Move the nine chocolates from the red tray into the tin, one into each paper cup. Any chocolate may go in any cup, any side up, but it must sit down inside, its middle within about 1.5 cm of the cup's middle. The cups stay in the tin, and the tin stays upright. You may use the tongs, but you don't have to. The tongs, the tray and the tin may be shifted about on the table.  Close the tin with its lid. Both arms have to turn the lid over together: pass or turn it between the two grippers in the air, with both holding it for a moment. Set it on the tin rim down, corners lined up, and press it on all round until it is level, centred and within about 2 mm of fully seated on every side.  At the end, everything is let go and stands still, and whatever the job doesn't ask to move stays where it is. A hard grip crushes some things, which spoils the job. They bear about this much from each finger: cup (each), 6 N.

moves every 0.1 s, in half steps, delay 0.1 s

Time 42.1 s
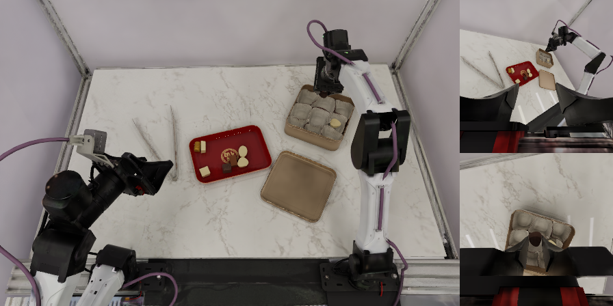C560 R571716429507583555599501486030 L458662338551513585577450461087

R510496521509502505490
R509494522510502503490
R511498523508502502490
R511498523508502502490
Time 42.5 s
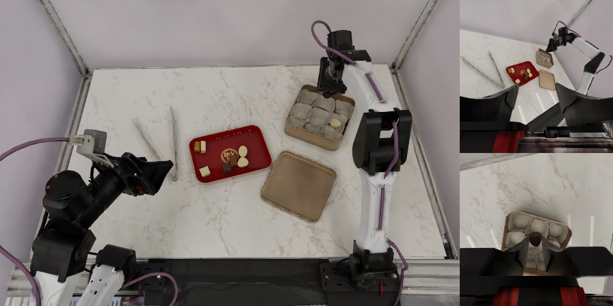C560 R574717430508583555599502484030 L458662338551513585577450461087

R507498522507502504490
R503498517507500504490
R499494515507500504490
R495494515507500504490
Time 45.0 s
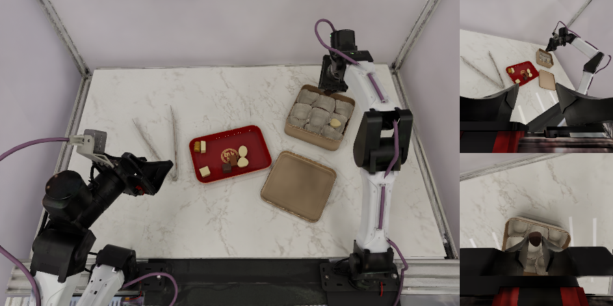C560 R575717433507581558598504483030 L458662338551513585577450461087

hold
R505520498495500497490
R509544496490500497490
R507566495486498497490
R506586492481498497490
R505592489481498497490
R505588489481498497490
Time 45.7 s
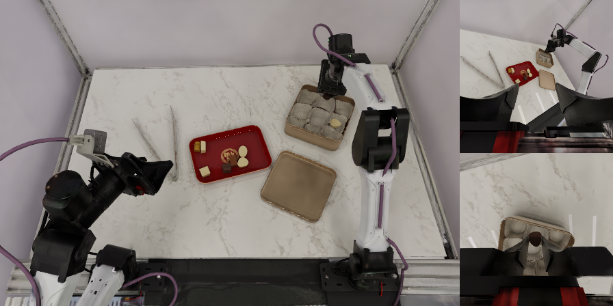C560 R575724432507584554598503483030 L458662338551513585577450461087

R505564491486498497490
R505546498492498498490
R504526500
R505514503
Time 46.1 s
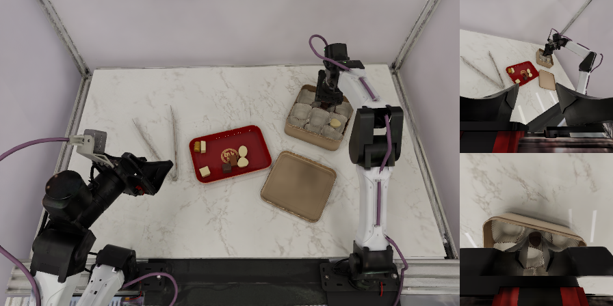C560 R575733430507588547598501483030 L458662338551513585577450461087

R505512503498498499514
R505512503498498499506
R505512503
R505510503
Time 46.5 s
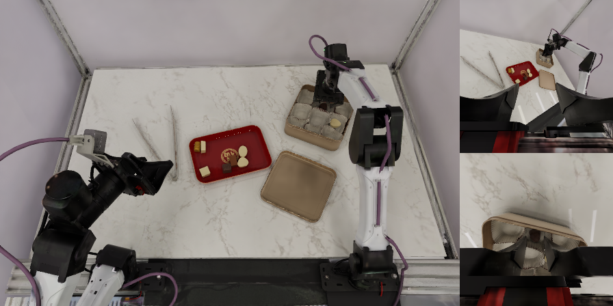C560 R575733430507588547598501483036 L458662338551513585577450461087

R505510503
R504506502
hold
R498462508509498500500
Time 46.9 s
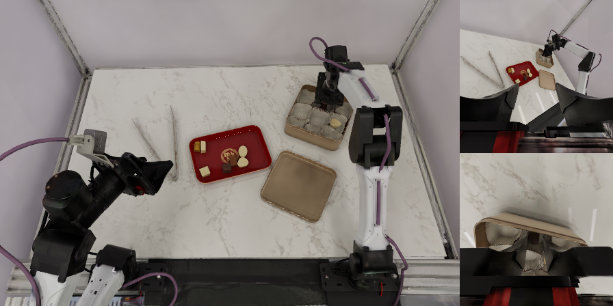C560 R576735430508589546598501483035 L458662338551513585577450461087

R498430513516500499500
R499386515524500501500
R501342516533500501500
R501346516533500501510
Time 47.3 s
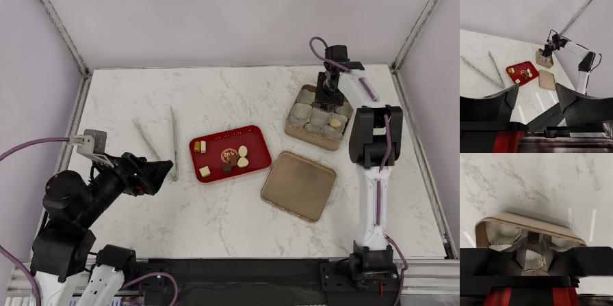C560 R576732431507587548599501483035 L458662338551513585577450461087

R478340500535498502510
R458354481530494502508
R434400462521490502500
R415432455515486501500
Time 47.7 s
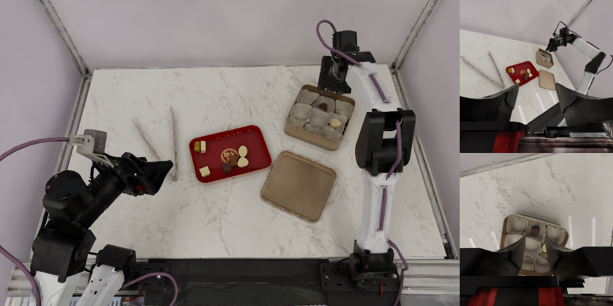C560 R575713429506581558599503484045 L458662338551513585577450461087

R397456455513484502500
R420470468511490501500
R428470470511492501494
R431464467513494502494
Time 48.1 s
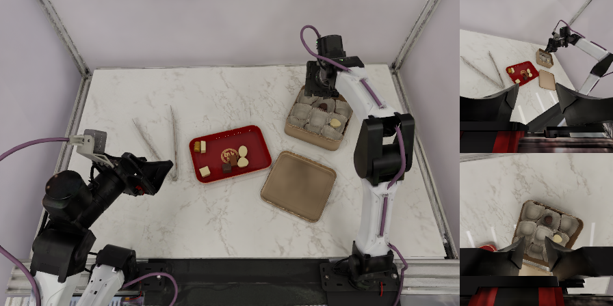C560 R562713423501581558600503494044 L458662338551513585577450461087

R423460461513494502495
R435456469514496503500
R428454470514496503500
R430460466514496503500
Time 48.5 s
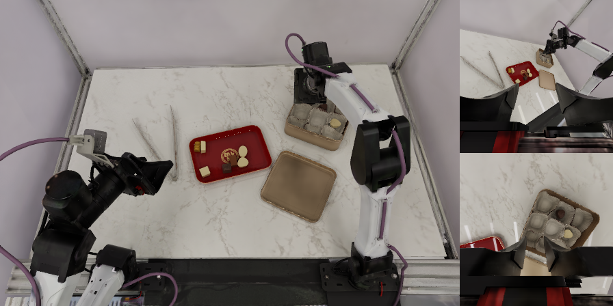C560 R552713417497581558600503501039 L458662338551513585577450461087

R423466457513496502500
R435468465510496503500
R432464466512496504500
R432466466512496504500
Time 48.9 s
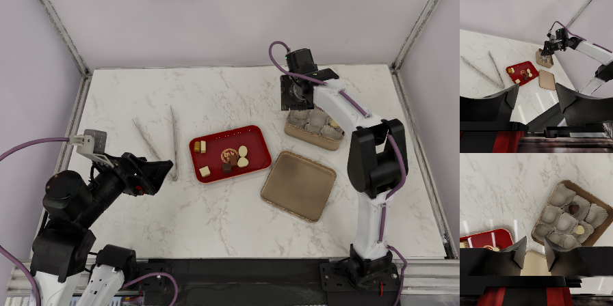C560 R542713411494582558600503506039 L458662338551513585577450461087

R426470456512496504500
R436468463512498504500
R434472462512496504500
R436476463511496505500
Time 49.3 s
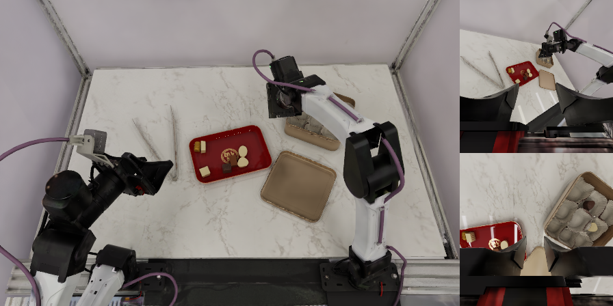C560 R532713405491582557599502512039 L458662338551513585577450461087

R428482457511496505500
R439478465511498505500
R433480464511496505500
R434480462511496505500
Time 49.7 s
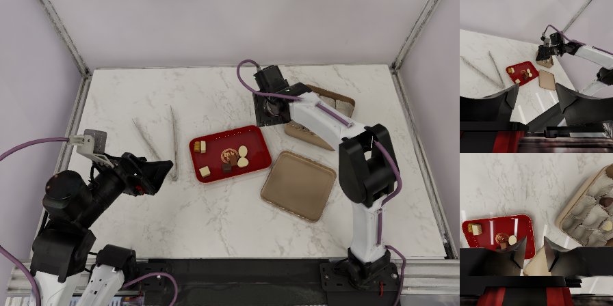C560 R523716399488582556598502518039 L458662338551513585577450461087

R428486457511496505500
R440484463509498505500
R438486464509496505500
R438488464509498505500
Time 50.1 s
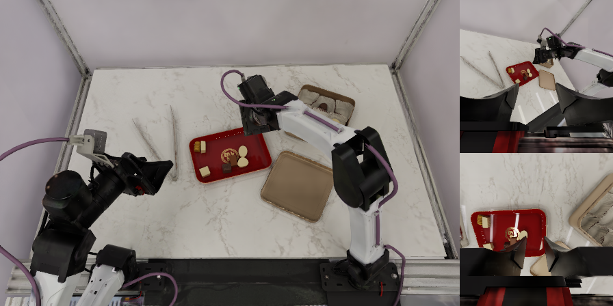C560 R513717393485582555597502524039 L458662338551513585577450461087

R427496458509496505500
R439496465509498505500
R434504462507496504500
R436514463505496503500
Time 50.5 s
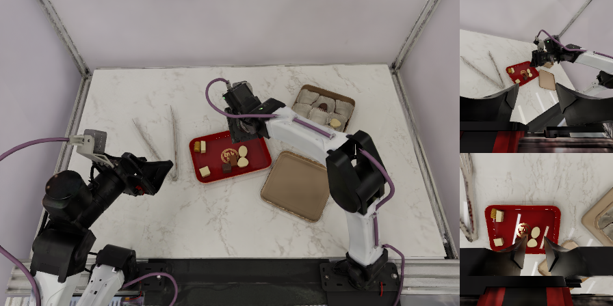C560 R504716387480580556596503529039 L458662338551513585577450461087

R428520457504496502500
R439520465
R436518463504496502500
R431508467505496503500
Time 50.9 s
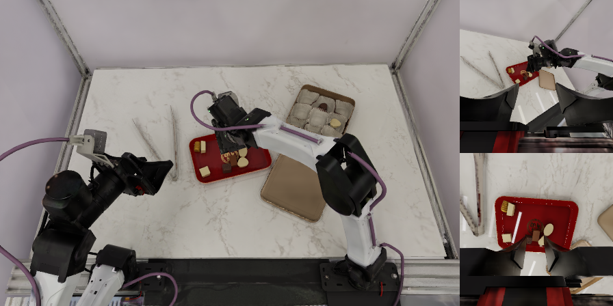C560 R495721380478582553594502535039 L458662338551513585577450461087

R421504466506496505500
R430498474506498505500
R437500475506498505500
R447500480506502505500
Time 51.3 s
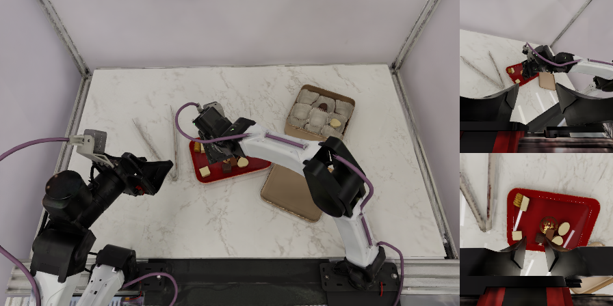C560 R486724375476582551592502540039 L458662338551513585577450461087

R450502484508502506500
R450502484508502506500
R457496487508502506500
R463494493508504506500
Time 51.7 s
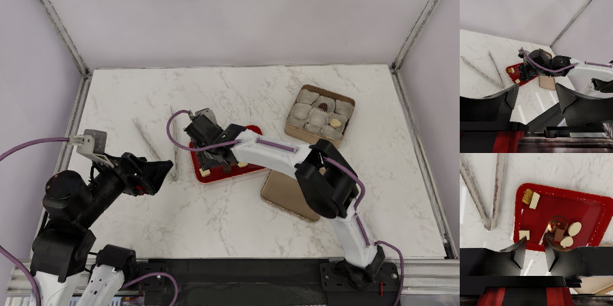C560 R482727372475583550591502542039 L458662338551513585577450461087

R467492499508506506500
R468494497508506506500
R468496497508504506500
R468498493508504506500
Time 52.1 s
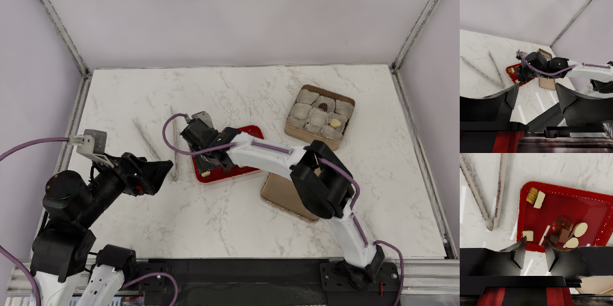C560 R480729371475583551591501542039 L458662338551513585577450461087

R467496494507504508500
R471494496507504508500
R474490498508506506500
R478488500508506506500
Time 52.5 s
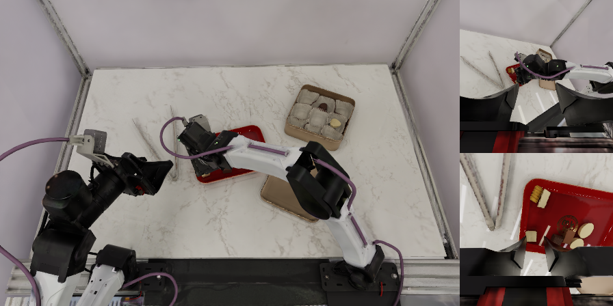C560 R478730370475582551590502543039 L458662338551513585577450461087

R479486501508506506500
R479484501508504506500
R481484502508504506500
R482486500506504505500
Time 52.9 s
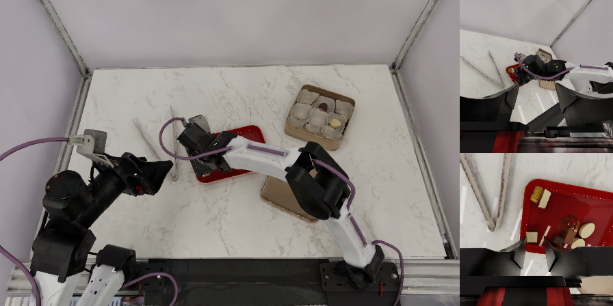C560 R477730370475582552591502542039 L458662338551513585577450461087

R487488503504504504500
R494492504
R500496504
R504502502
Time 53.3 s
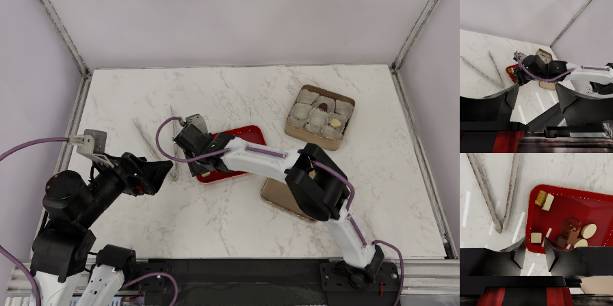C560 R475728370474580554591503540039 L458662338551513585577450461087

R504502500
R504502500
R504502500
R503502499
R503502499
R503502499
R503502499
R503502499
R503502499
hold
R503502499
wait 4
R504516497497500496506
R504526496496500496506
R505532494496500496505
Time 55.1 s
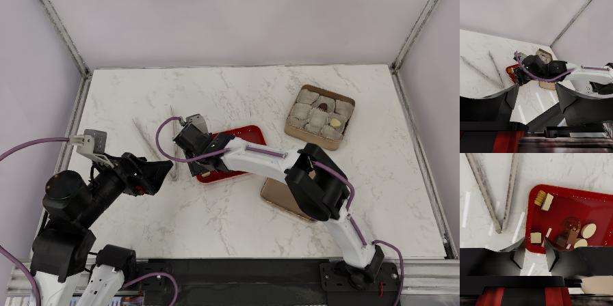C560 R475729370474580554592502540044 L458662338551513585577450461087

R505530494496500496500
R505524494496498496500
R505520494
R503516495497498496493
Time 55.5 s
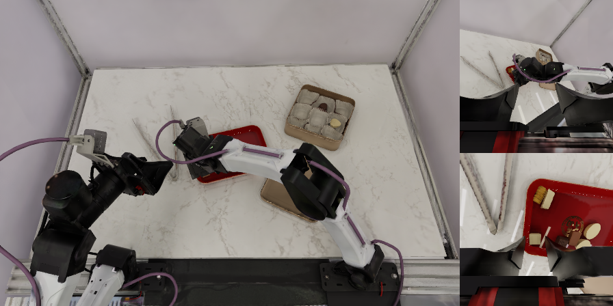C560 R476733370476582553592501540045 L458662338551513585577450461087

R503512495498500499493
R503508495498500499494
R503506495
R503506495
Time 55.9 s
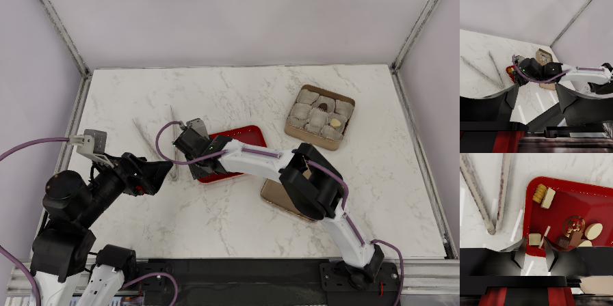C560 R476734370477582552592500540038 L458662338551513585577450461087

R502506496
R503512495
R504518496497498496500
R505524494
R505524494
R505520494
R502514496
R499512497
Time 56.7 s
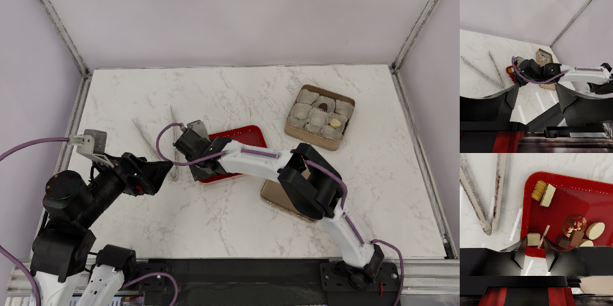C560 R477735369478583552592500540038 L458662338551513585577450461087

R499510497
R499510497
R499508497
R498506499
hold
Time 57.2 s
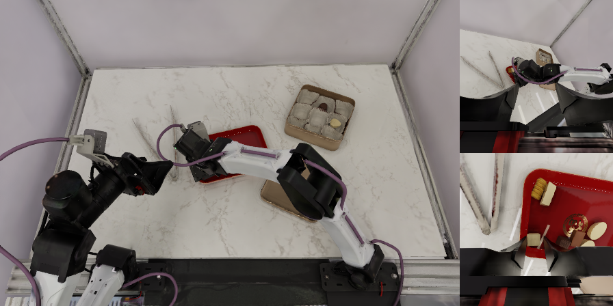C560 R477736369478583551592500540038 L458662338551513585577450461087

hold
hold
hold
hold
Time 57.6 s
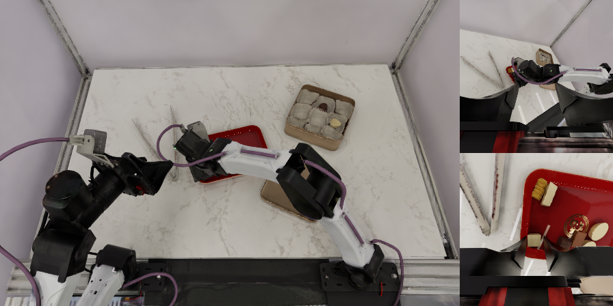C560 R477737369477583551591500540038 L458662338551513585577450461087

R501500498499500497474
R501500498499500497474
R501500498498500499481
R500498500498500499486
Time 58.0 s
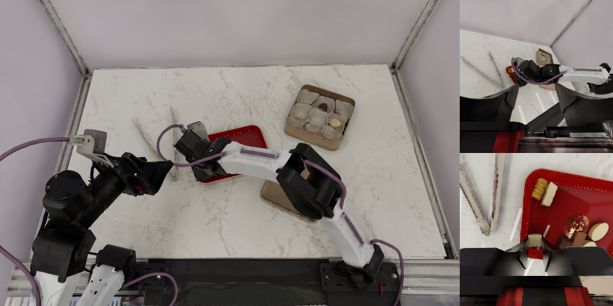C560 R477737369477583551591500541027 L458662338551513585577450461087

R501498498498500499486
R501498498498500499486
R499478502501500503490
R496458504504500506490
R493416505511500514490
R490374506515500523490
R506340523518502527490
R506352523518502527490
R525356535517502524490
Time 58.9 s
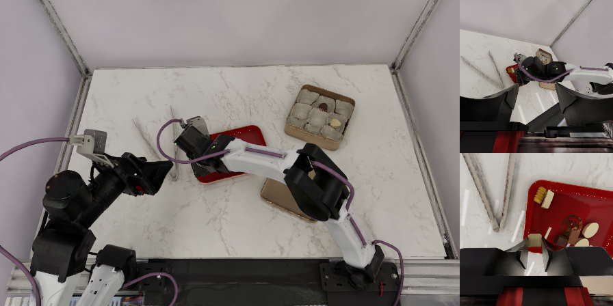C560 R475724370471578555591505541027 L458662338551513585577450461087

R551404546511502514490
R572438557506502505490
R587456562
R567464545503500499490
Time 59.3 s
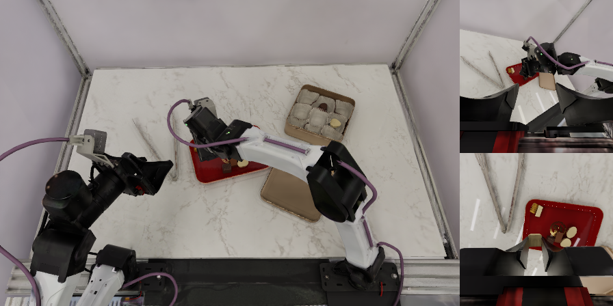C560 R483715378469576558592507539027 L458662338551513585577450461087

R562464541
R562458541504498502490
R570454547505498503490
R562454541505500503490
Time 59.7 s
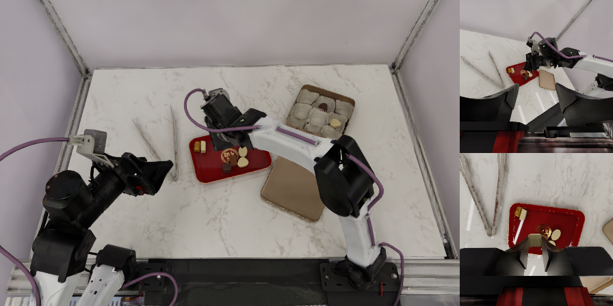C560 R492715385471577556592506539027 L458662338551513585577450461087

R568454543506500501490
R566456542
R570456547504498500490
R557454538505498503490
